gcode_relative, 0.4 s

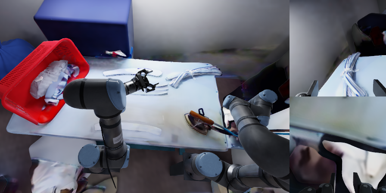R 329 -595 70, 0 0 -100, 97 24 0, 31. L 499 -17 236, 57 -81 -17, -80 -49 -34, 87. Camera -90 32 1072, 47 1 -88, 6 -100 2

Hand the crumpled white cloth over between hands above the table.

T1 G91 G1 X4.6 Y-3.6 Z-39.3 A0.0 B0.0 C0.0 S31.8
T2 G91 G1 X0.0 Y0.0 Z0.0 A0.0 B0.0 C0.0 S87.2
